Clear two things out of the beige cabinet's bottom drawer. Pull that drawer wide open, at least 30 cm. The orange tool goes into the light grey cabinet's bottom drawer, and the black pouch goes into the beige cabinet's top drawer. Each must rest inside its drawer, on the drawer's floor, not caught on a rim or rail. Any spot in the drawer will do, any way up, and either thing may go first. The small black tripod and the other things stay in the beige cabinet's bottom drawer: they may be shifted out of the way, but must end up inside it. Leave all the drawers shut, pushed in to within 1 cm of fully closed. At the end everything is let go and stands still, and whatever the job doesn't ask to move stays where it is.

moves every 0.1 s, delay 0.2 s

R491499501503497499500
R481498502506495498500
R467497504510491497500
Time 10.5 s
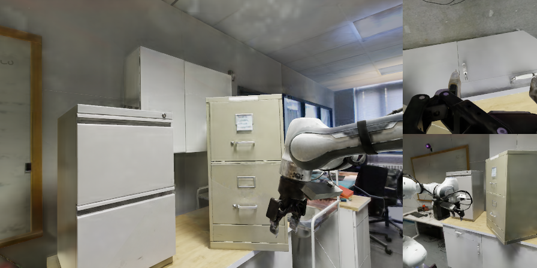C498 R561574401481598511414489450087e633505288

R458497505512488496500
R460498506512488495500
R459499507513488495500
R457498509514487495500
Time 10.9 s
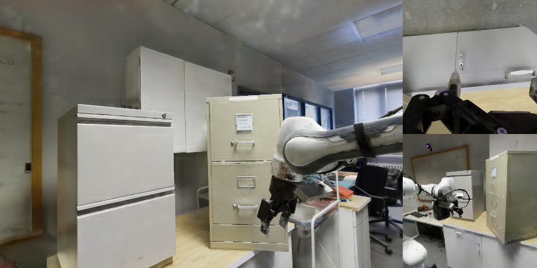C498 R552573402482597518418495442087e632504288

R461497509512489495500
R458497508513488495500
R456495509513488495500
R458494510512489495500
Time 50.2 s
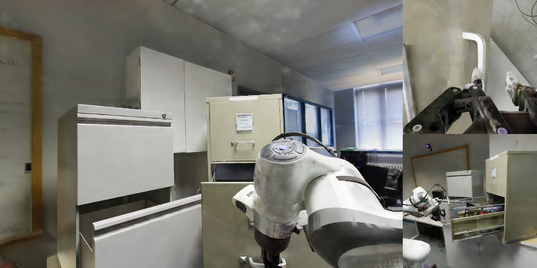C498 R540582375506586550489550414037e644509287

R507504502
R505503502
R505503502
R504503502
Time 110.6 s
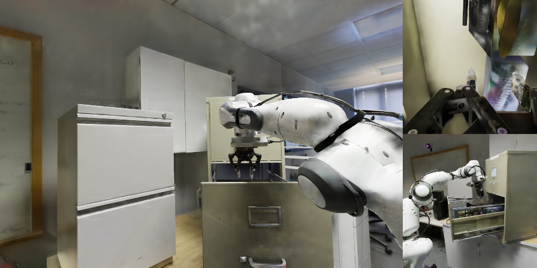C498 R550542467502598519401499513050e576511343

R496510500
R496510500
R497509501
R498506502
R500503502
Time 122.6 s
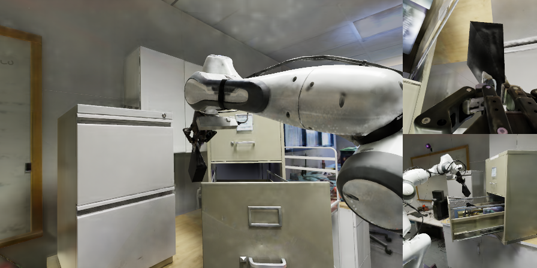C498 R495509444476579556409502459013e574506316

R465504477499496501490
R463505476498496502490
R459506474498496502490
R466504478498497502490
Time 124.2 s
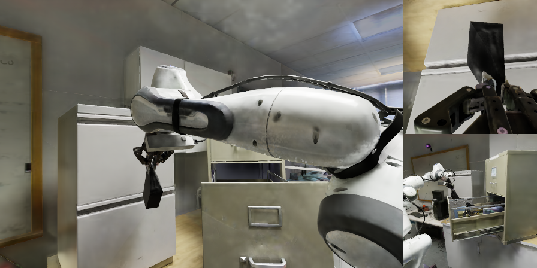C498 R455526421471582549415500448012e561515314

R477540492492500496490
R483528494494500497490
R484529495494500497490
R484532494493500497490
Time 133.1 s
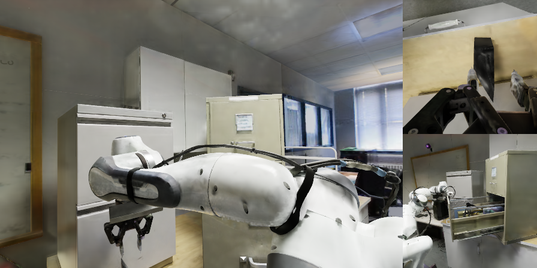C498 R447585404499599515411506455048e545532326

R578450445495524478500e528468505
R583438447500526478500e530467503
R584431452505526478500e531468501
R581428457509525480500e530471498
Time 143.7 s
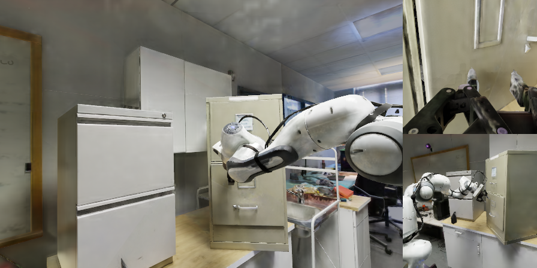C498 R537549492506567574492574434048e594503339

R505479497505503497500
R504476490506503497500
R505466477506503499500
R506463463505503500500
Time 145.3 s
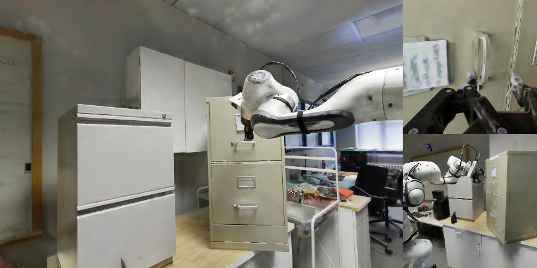C498 R555495477508550586493587451048e618498327

R499500500498503497500
R499500500499503498500
R499498501499503498500
R499497502
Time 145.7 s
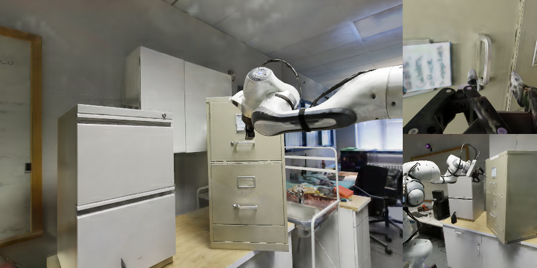C498 R556494476509550586494586450048e619498326

R500497503
R501498503
R501500502
hold
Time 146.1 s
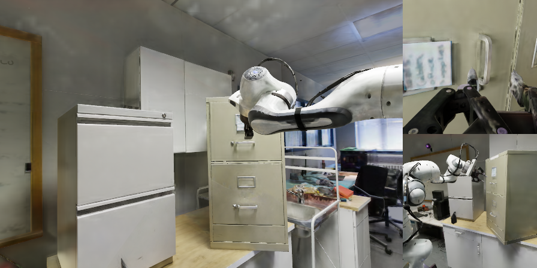C498 R555493476512550586494586450048e617498327

hold
hold
R499501499
R500504503
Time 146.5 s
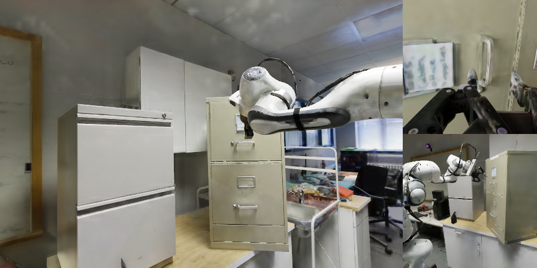C498 R556493477512550586494587450048e616498328

R500506507
R500511516
R499515523
R498515528
R497514530
R497510526
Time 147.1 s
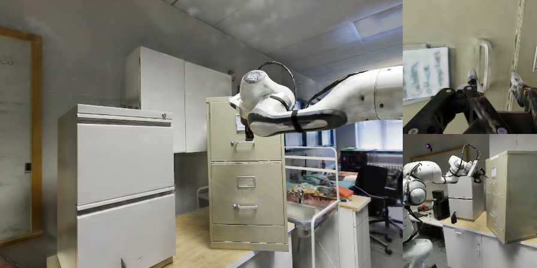C498 R557497481513552585493586449048e614498329

R497507522
R498505519502498500494
R499504518502498501494
R500504518502498501493
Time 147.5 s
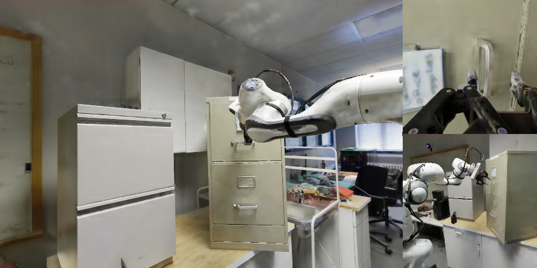C498 R557501486513552585493586449047e611498331

R501504518
R501504516502498500494
R501503514
R500502511
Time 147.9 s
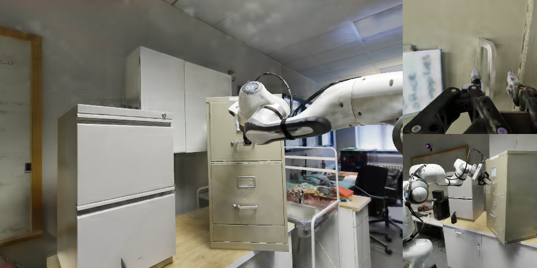C498 R557502489512551585493586449039e609499332

R500500509
R500499508501499501465
R501499507501499501465
R501500507501499501468
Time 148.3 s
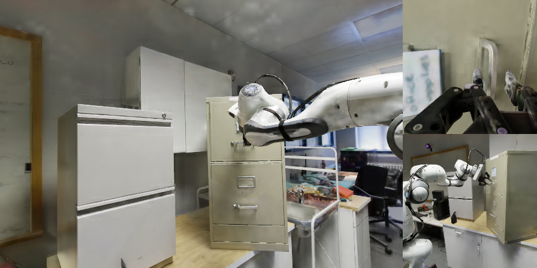C498 R557503491512551585494586449034e608499333

R501500506501499500478
R501499505501499500487
R502497502502499500488
R502497502502499500488
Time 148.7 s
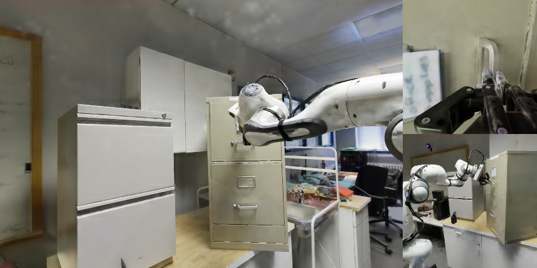C498 R557503491511552585493586449013e607499333

R502497502
R502497502
R502497502
R502497502
R501497499
R501497495
R500497488
R499497480
R497497465
R496497451
R494497438
R494497441498498503490
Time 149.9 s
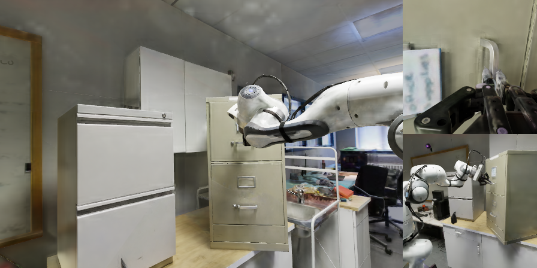C498 R557503490513549586495587451013e609499332

R494497437498498503490
R494497434499498503490
R493497430500498503490
R494497438500498503490
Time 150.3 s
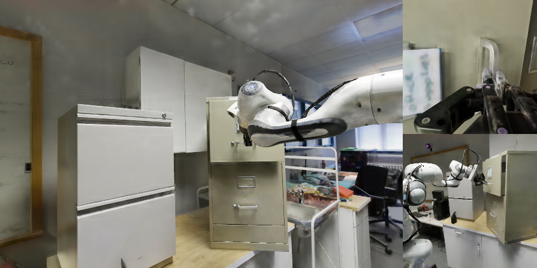C498 R556503479514550585495586450013e616498328

R494497436500498503490
R494497435501498503490
R493497431
R494497438
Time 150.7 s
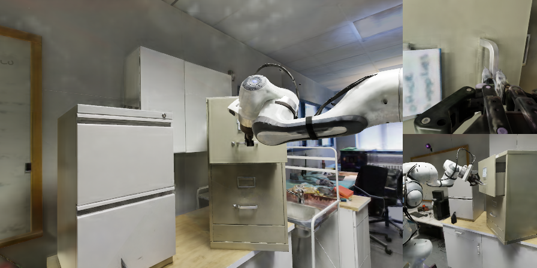C498 R554503467513551585495586449013e624498323

R494497436
R493497434
R493497430
R494497438
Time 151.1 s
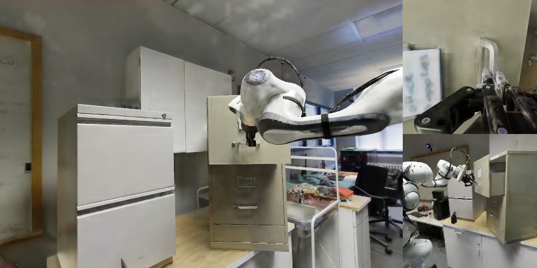C498 R552503455513552585495586449013e630499319

R494497437502499502490
R493497435502499502490
R493497431502499502490
R494497439502499502490
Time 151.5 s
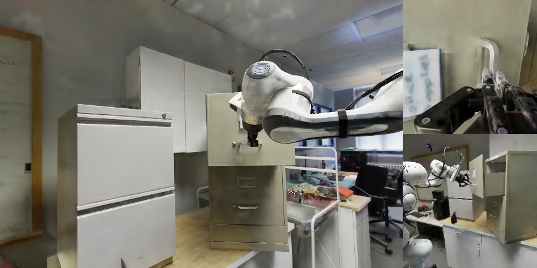C498 R551503442513552584495585448013e636500315

R493497436502498502490
R493497434502498503490
R492497430502498503490
R493497438502498503490
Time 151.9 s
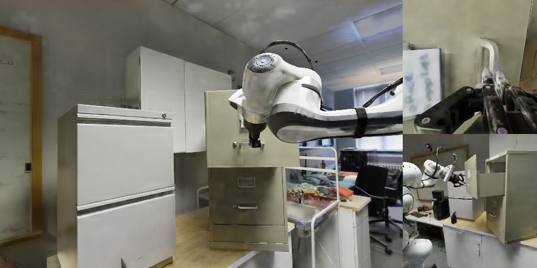C498 R549503430514552585495586449013e639502312

R493497436502498503490
R493497434502498503490
R492497431502498503490
R493497438502498503490
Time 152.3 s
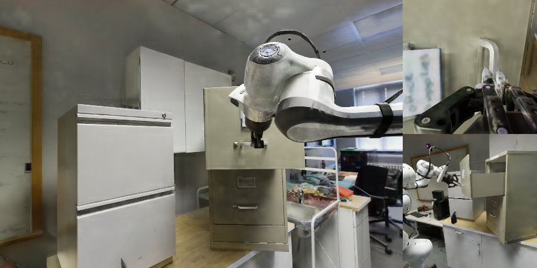C498 R548503419514552585495586449013e642503310

R493497437502498503490
R493497435502498503490
R492497432502498503490
R493497440502498503490
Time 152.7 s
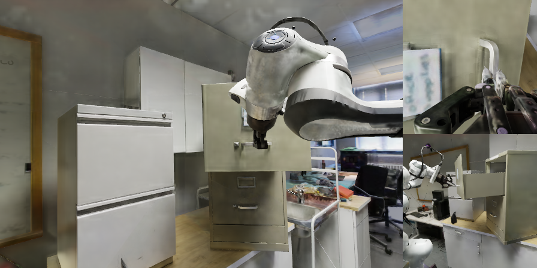C498 R546503407514552584495586448013e644504308

R493497438502498503490
R492497437502497503490
R493497442502497503490
R493497444502498503490
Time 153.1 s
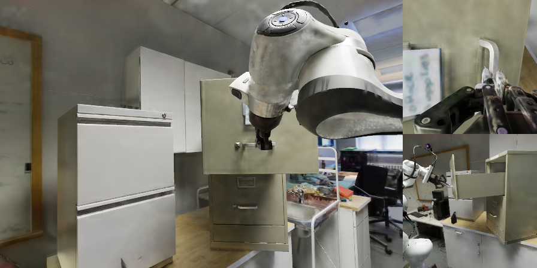C498 R545503395514552584495585448013e645504306

R494497447502498503490
R495497458502498503490
R496497467502498503490
R497497475502498503524
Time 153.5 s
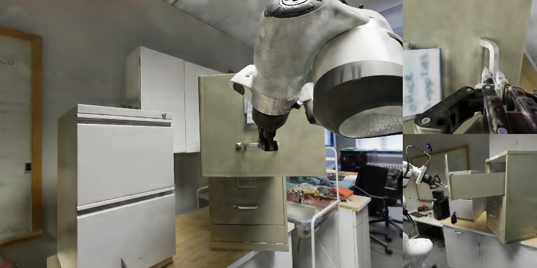C498 R544503384514551585495586449013e645505305

R497497479502499503524
R497497480502499503524
R501496486502500503515
R506497493501502502506
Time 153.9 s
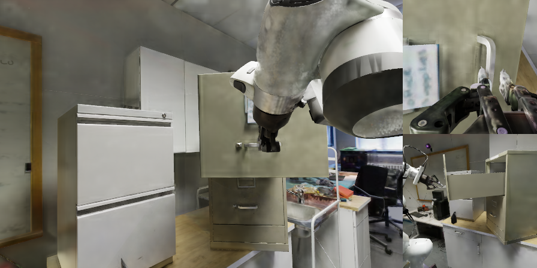C498 R541503379511551585496586449031e646505305

R508499499
R506500501
R503500502
R501501502
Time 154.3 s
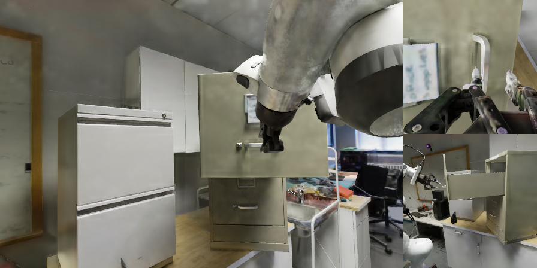C498 R542502376510550586494586450037e646505305

R500501502
R500501502
R500501502
R499496494
R497491486
R483487480500498502500
R469485477498497504500
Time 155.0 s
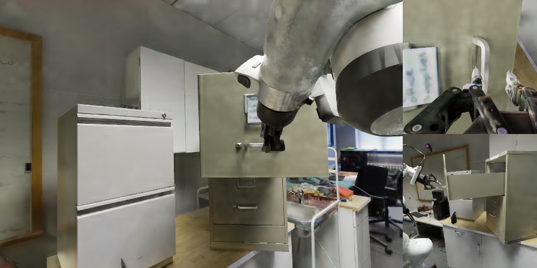C498 R543502376511550586494586450037e646505305

R466488481497497504500
R458491488496496505500
R452493493496496505500
R446494495496495507500
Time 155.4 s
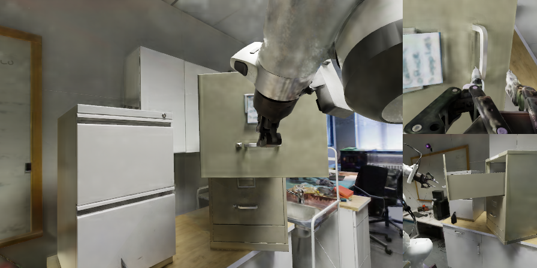C498 R537498371507551586492586450037e643504305

R451494497496495506500
R449494499495494507500
R447493501495494508500
R443491502494494509500
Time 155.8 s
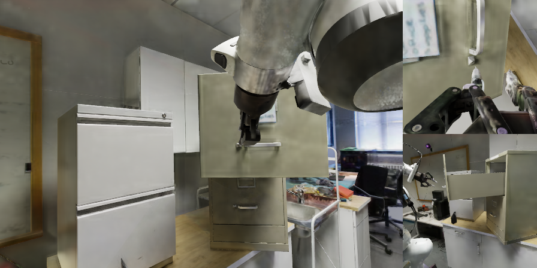C498 R526498370502553584490584447037e636501307

R451492502495495508500
R449492503494495508500
R447491503494494508500
R443490504493494509500
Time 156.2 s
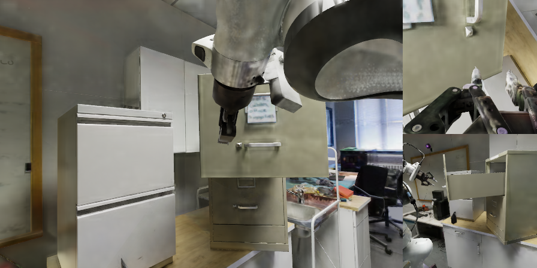C498 R513496371495557582486581443037e628499309

R451491504494495508500
R449491505494495508508
R447490505493495509508
R444489506493495509505
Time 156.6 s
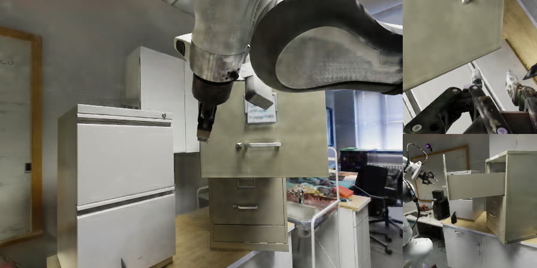C498 R501495372488561579483577438038e620497311

R451489505494495508500
R454489505494496508500
R458489504495496507500
R462489504496496507500
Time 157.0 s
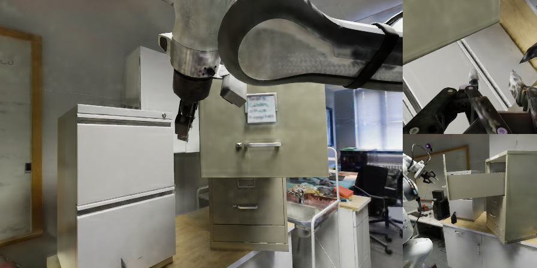C498 R489494374482564575480572433045e612497313

R466490503496496506500
R470491503497496505500
R474491503497497505500
R477491502498497504500
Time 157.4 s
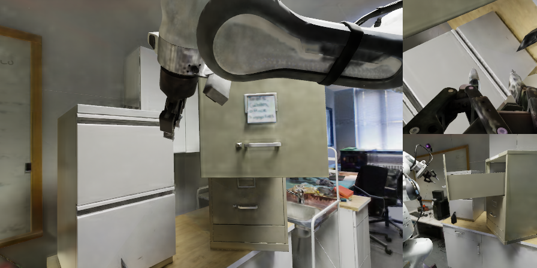C498 R481493375477566571478568430045e606497315

R479491502498497504500
R479491502499497504500
R479491503499496504500
R481492503499497503500
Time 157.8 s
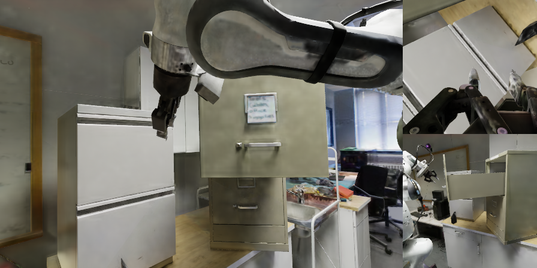C498 R477492376475567570476566428045e602498316

R485493502499497503500
R488493502500497502500
R490493501500497502500
R490493501500497502500
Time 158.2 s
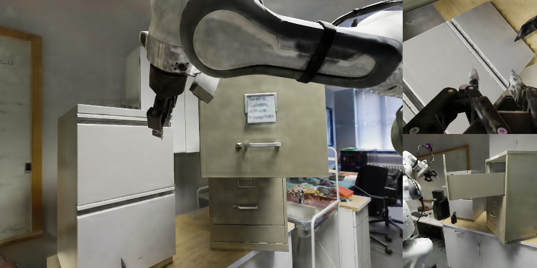C498 R475492376474568569476565428045e600498316

R491493501500497502500
R492495501
R495497501
R497498501
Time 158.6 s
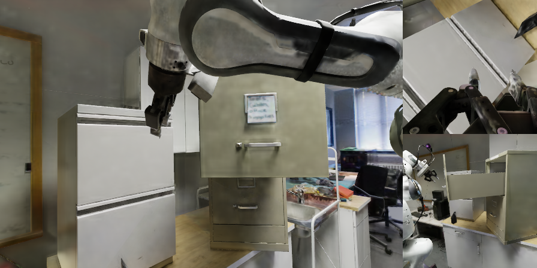C498 R473491376472567569475564427045e599498317

hold
hold
hold
hold
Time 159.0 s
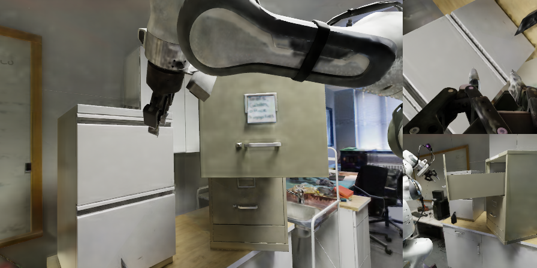C498 R472490376471567568476564427045e599498317

hold
hold
R495508502498501501500e497501501
R481529509493504503500e487502505
R462559520487509506500e473506510
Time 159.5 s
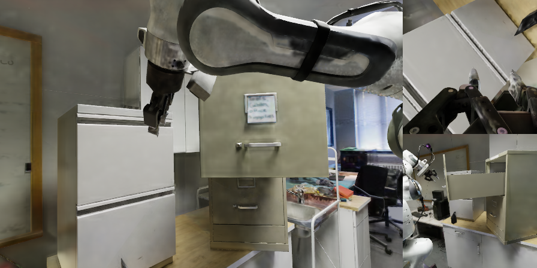C498 R472490376471567568477564427045e598498317

R443593532480516509500e456511516
R432624543475524512500e443518522
R449597534481520510500e456515517
R452608541480525511500e453520519
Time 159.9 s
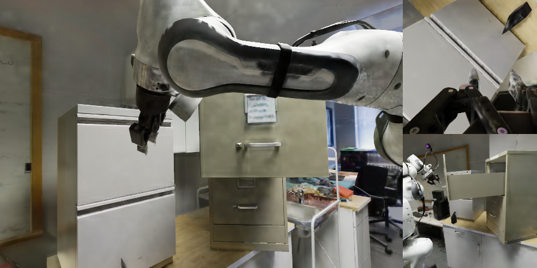C498 R462507382472575560468552420045e592500320

R458617545477531514500e453524521
R461633552474538516500e449530525
R474600542482530512500e462524519
R481600544484531511500e464527519
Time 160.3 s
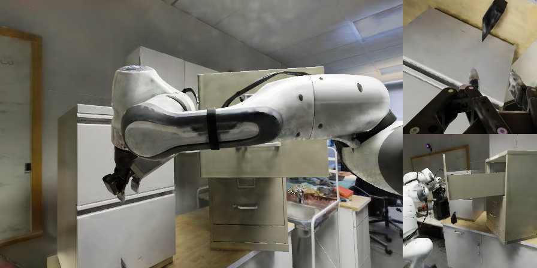C498 R446542394476585547445528422045e576506326

R488591540485532511500e469526517
R494583538486531511500e473525516
R499565533490525508500e480519514
R502539521494517505500e490511509
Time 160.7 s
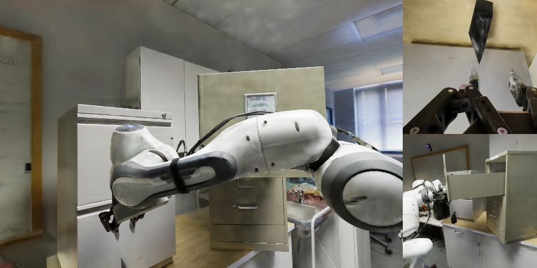C498 R439574408480590539422509438045e564515332

R503517509496511503500
R504503502497507503500
R504498501498506502500
R505499501498505502500
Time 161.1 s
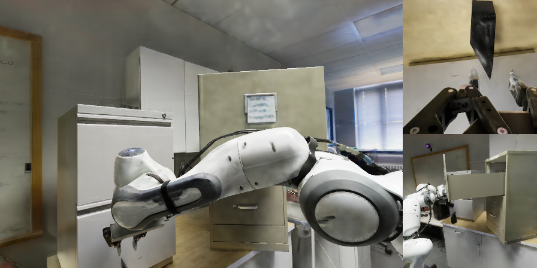C498 R438587414481591537414502449045e559520335

R506501501498505501500
R507501501498504501500
R506501500
R505501499
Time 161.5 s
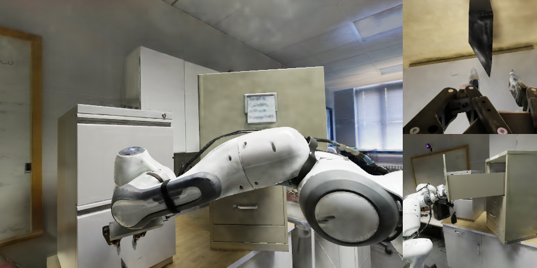C498 R438587415481591537412501452045e559520335

R504501497
R504501496
R504501496
R504501497
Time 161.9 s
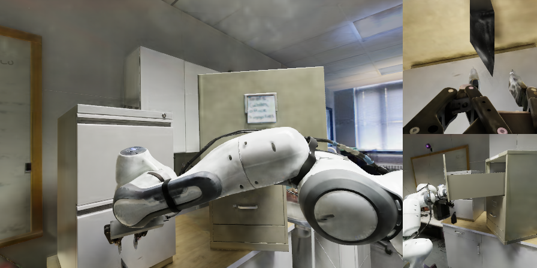C498 R438587416481591537411500454045e559519335

R503501499
hold
hold
hold
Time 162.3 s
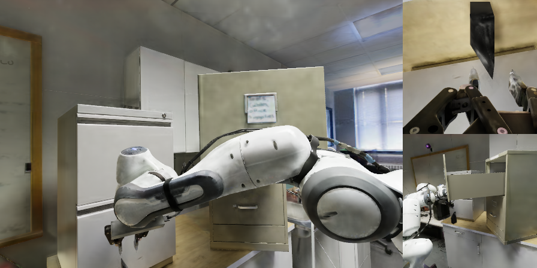C498 R439587415481591536411499454045e560519335

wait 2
R498506502
R497512503
R494523506
R491532510
R487538514
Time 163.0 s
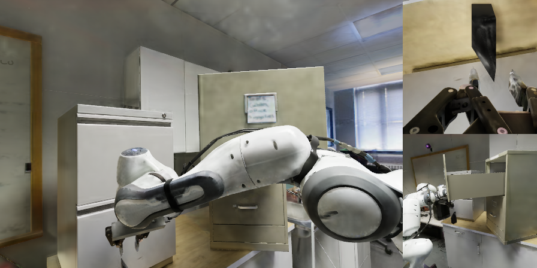C498 R440589414482592535411500454045e560519335

R485540516
R485530513
R485526512
R485521511
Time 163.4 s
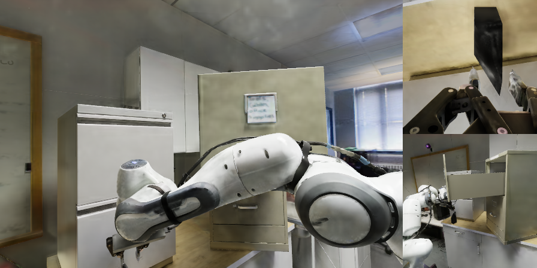C498 R440598417483592535411501454045e558521336

R485518511
R486514510
R485513510
R485512509
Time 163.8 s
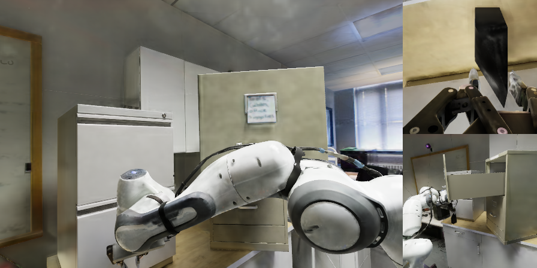C498 R439605419483592535411501454045e556524338

R485511509
R485509509
R485509510
R484509510
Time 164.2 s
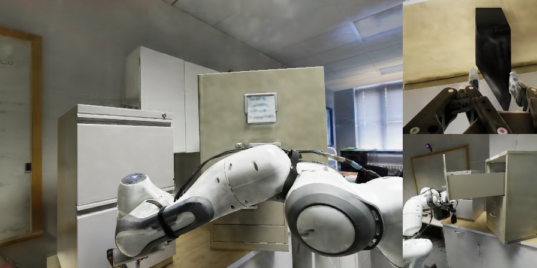C498 R439608420483592535411501454045e555525338

R484509510
R485508509
R485505508
R486503507
